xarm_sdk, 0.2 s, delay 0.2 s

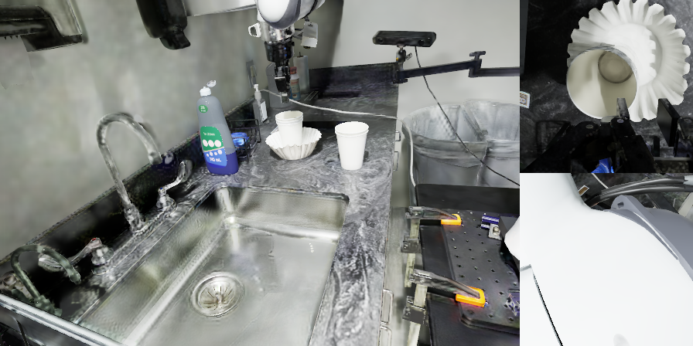R 552 -308 202, 3 -23 -97, -17 96 -23, 30. Camera 280 523 412, 38 -80 -46, -92 -36 -14
arm.set_servo_cartesian([552.3, -308.0, 201.9, -166.8, -0.4, -170.0])
arm.set_gripper_position(287)

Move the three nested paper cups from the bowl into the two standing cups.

arm.set_servo_cartesian([558.3, -312.1, 150.1, -166.8, -0.4, -170.0])
